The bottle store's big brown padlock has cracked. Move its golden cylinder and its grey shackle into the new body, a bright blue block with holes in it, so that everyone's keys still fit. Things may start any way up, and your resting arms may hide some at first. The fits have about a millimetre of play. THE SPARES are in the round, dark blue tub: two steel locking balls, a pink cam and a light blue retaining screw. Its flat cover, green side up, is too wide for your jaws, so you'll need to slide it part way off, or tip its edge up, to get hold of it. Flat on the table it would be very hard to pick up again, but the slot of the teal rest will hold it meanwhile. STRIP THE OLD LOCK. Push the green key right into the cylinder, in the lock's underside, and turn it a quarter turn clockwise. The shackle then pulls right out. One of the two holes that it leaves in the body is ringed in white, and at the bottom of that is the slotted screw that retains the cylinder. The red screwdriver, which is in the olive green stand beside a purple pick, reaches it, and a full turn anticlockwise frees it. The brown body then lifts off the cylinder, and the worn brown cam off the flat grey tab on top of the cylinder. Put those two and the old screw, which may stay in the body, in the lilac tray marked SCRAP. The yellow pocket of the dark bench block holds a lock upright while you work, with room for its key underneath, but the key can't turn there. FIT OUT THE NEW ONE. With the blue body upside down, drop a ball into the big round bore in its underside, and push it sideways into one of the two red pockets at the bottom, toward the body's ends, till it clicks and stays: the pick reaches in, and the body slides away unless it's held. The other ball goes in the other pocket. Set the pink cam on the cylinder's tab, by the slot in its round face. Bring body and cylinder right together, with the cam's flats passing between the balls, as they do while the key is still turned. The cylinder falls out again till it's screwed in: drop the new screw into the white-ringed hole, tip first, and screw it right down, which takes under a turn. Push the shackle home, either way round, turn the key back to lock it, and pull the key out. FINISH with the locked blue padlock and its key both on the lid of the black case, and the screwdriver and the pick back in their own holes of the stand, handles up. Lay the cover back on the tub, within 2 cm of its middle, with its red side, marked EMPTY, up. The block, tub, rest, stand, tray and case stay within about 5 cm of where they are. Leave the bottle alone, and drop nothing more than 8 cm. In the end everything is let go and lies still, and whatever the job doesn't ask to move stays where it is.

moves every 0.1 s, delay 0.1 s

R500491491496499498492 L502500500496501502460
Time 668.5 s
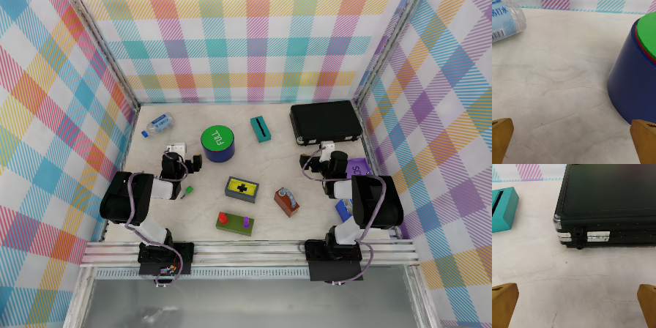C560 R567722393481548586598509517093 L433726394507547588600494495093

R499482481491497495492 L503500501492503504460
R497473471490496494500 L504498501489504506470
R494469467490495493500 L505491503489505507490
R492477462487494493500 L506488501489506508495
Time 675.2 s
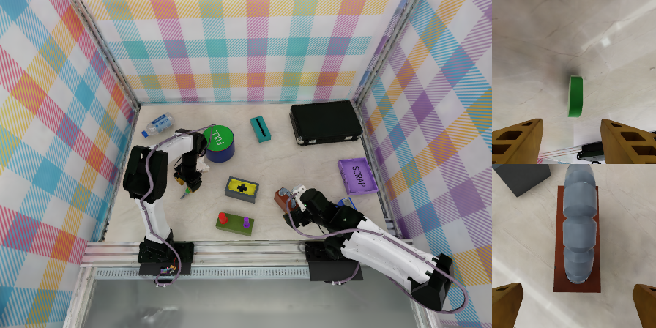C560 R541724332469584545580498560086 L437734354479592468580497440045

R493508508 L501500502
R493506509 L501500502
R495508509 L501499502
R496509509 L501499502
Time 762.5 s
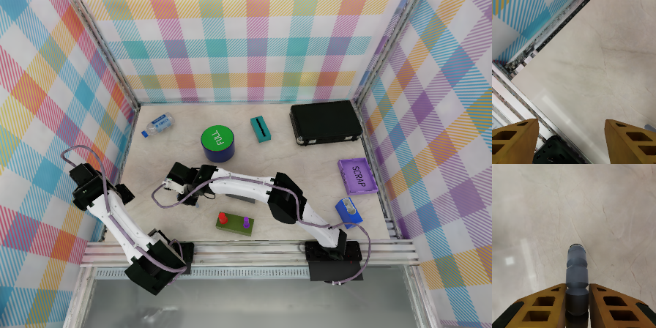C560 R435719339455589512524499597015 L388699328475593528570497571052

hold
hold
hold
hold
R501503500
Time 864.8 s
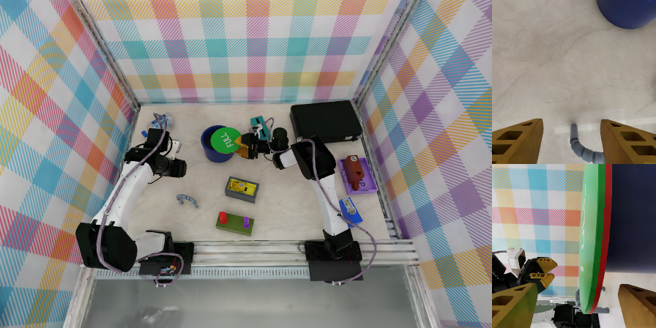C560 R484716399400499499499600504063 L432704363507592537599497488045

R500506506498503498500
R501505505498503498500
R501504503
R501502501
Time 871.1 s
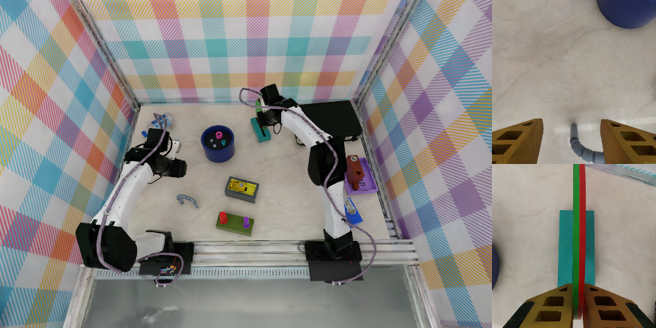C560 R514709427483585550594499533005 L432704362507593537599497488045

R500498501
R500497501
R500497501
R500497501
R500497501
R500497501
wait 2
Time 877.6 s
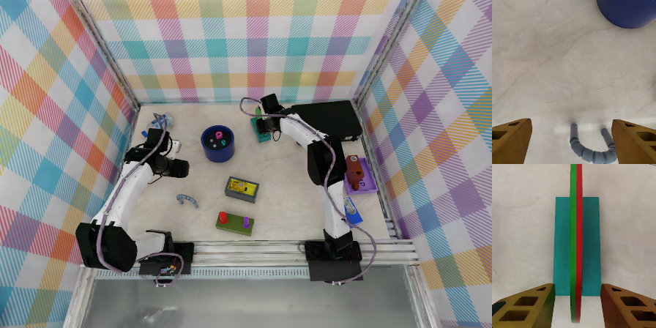C560 R515720427482585550594500533035 L432704362507593537599497488063

hold
R503489491 L507500511501502500500
R506477483 L514501522503504500500
R513471473499501500500 L522502534505505499500
R518459466499501500500 L527499545508506498500
R520452464500502500500 L528496549511506498500
R524458463499502500500 L528494549512505497500
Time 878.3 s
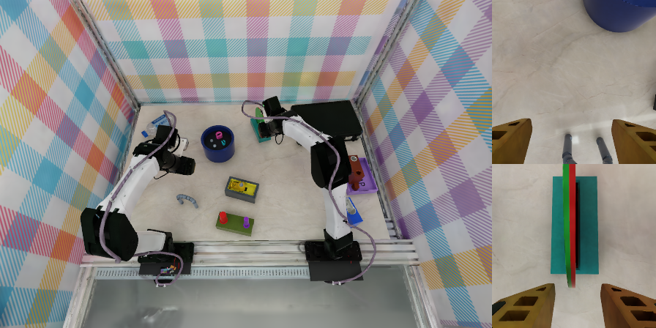C560 R518716420483586548595500533035 L439708370510593537598497481063

R530471459497503499500 L529494548511505497500
R534483455494503498500 L530494549511505497500
R527486464495503498500 L524494540510503497500
R526485465496503499500 L524495539510503497500
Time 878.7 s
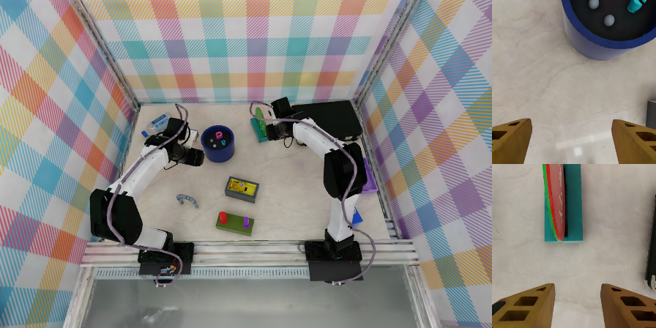C560 R527712410486588546596500529035 L447708380513590542597497475063

R527484463496503499500 L526496540509503497500
R532485457495503499500 L531496546509504497500
R526483466497502499500 L526496539509503498500
R526484465497502499500 L525497538509503498500
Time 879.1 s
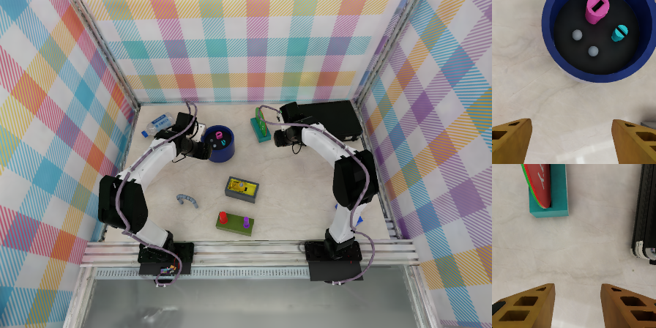C560 R535710401489589543597500526035 L454709389516588545596497471063

R527486463496502499500 L525497539509503498500
R532489456495502498500 L528498545509504497500
R526488464496501498500 L524498538508503498500
R525487463496501498500 L521498533508503498500
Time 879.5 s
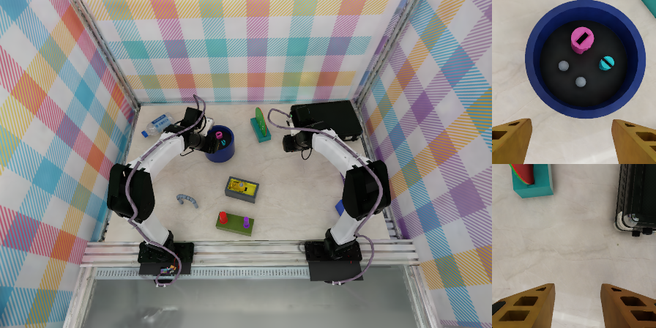C560 R544709393491591541598500521035 L460710398519586548595497468063

R526489460496500498500 L520498530508503498500
R531490453495501498500 L521498532508503498500
R525490460496500498500 L518499528507502499500
R523489461496500498500 L513498521506502499500
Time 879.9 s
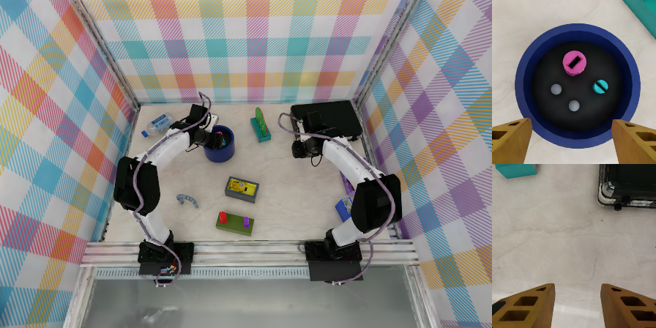C560 R552707384493591540598500517035 L464711403520584550594497466063

R521491460495499498500 L509496515505501499500
R523493457495499498500 L507496514505501499500
R521492460495499498500 L507496513505501499500
R514493467496498498500 L507496513505501499500
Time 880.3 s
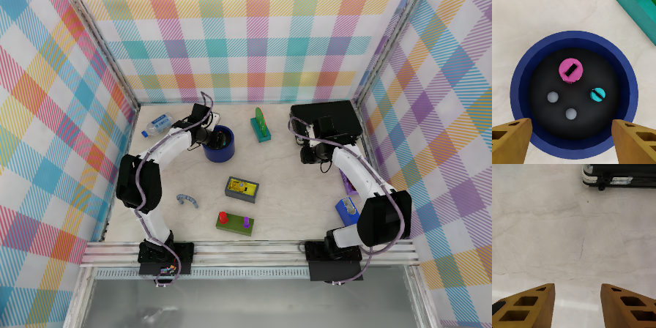C560 R559705377494592538599500515035 L464711405521584551594497466063

R511495471496498498500 L506497511504501500500
R509497472496498498500 L504499507
R510496472496498498500 L502500504
R509495474496498499500
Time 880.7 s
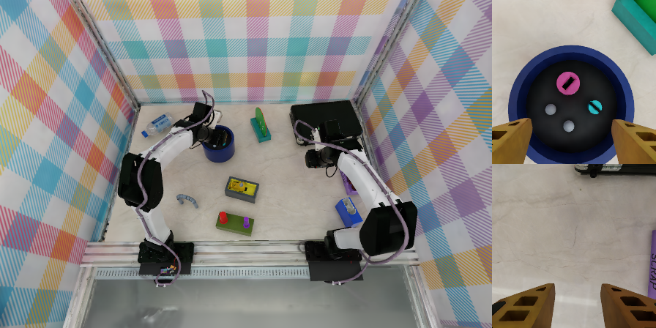C560 R561704373495593537599499514035 L466710407522582553594497465063

R508495476497498499500
R507497476497498499500
R506497476497498499500
R506496477497498499500
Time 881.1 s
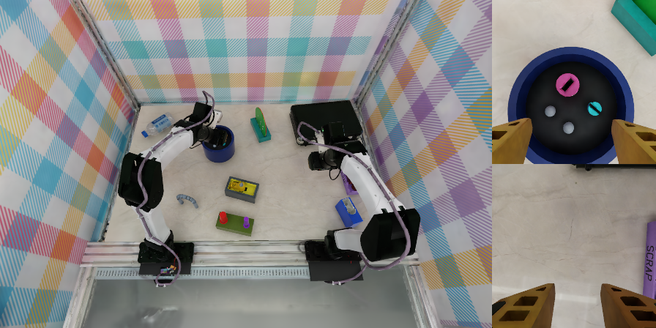C560 R564704370496593537599499513035 L466710407522582553594498465063

R505497479497498499500
R503498482497498499500
R502499483497498499500
R501498484497498499500
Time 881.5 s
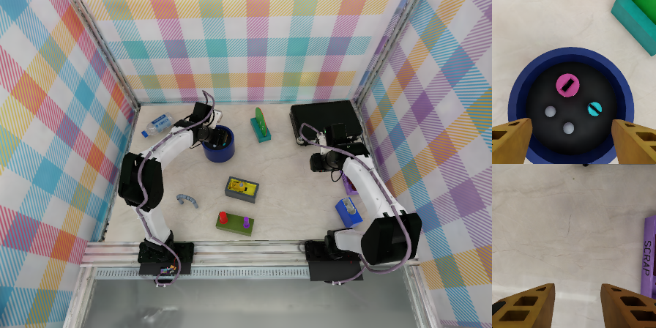C560 R564703369496593536599499513035 L466710407522582553594498465063

R501498484497498499500
R501498485497498499500
R501498487498498499500
R501499491
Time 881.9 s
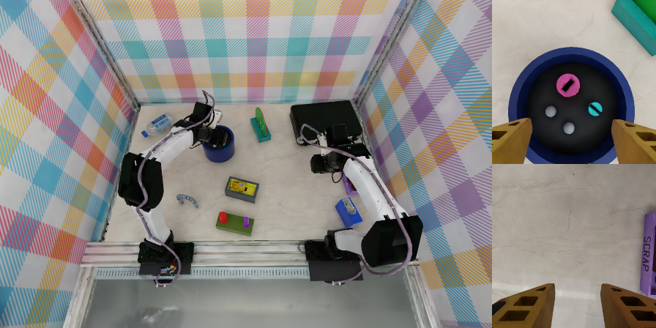C560 R565703366496593535599499514035 L466710407522582554594498465063

R500501495
R500501498
hold
hold
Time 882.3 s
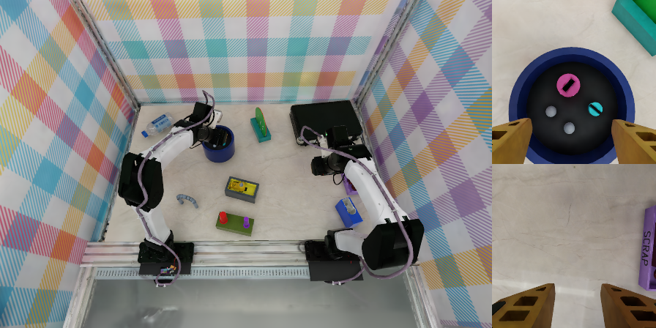C560 R565703364496594534599499515035 L466710407522582554594498465063

hold
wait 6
L500501502499496500478
L500502504498491500478
L501502507497485500488
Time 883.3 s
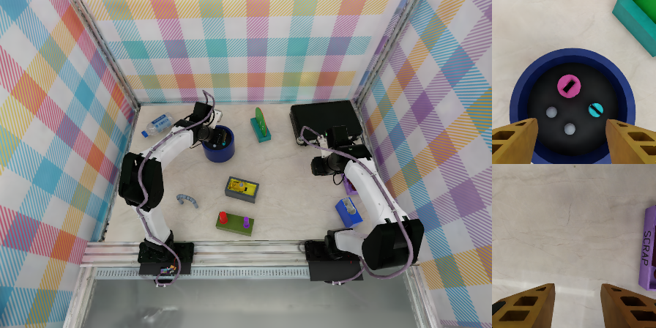C560 R565703364496594534599499515035 L466710409521581554594499467042

L501503508496479499500
L500502509495475499500
L497501509494473499500
L495502508494472499500
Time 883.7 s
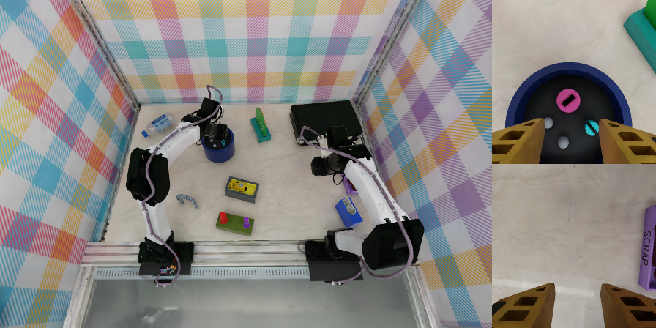C560 R565703364496594534599499515035 L469709414511582556599497484042

L494503506493471499500
L493510503493471500500
L492516502493471501500
L491517496493478501500
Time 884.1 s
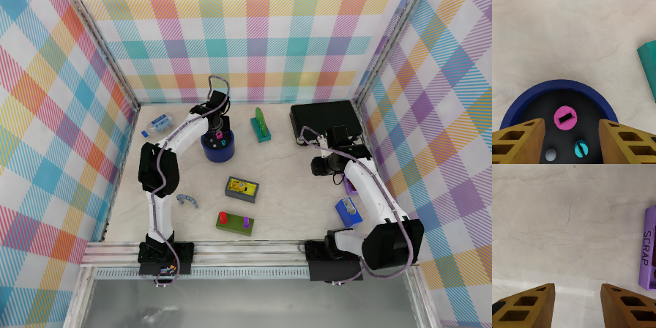C560 R565703364496594534599499515035 L469709419499584554599495509042

L490518493494485502500
L490516492496490502500
L492514494498493502500
L494516495498495502500
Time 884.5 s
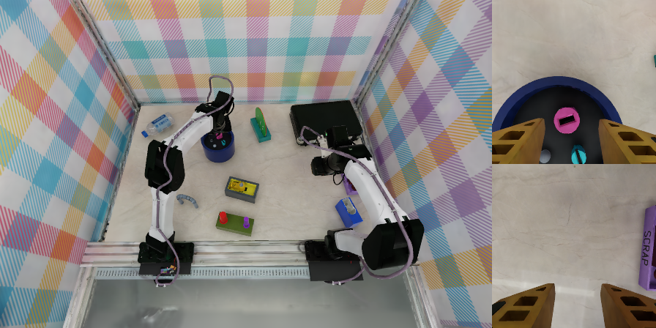C560 R565703364496594534599499515035 L468712419494585552598496520042

L495519495497495502500
L495522495497496502500
L496524495497496502500
L496520495498497501500
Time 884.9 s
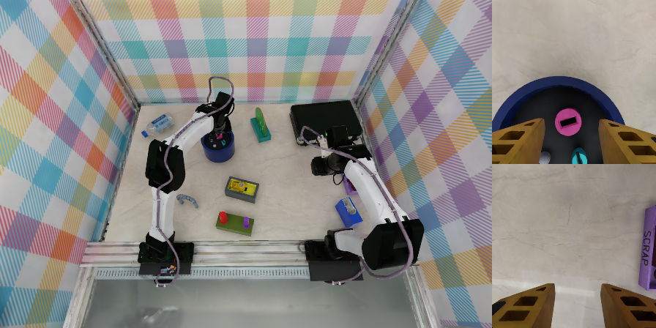C560 R565703364496594534599499515035 L467714419492586551598496521042

L496516495498497501500
L496513495499497501500
L497511496499497501500
L496512495498498501500
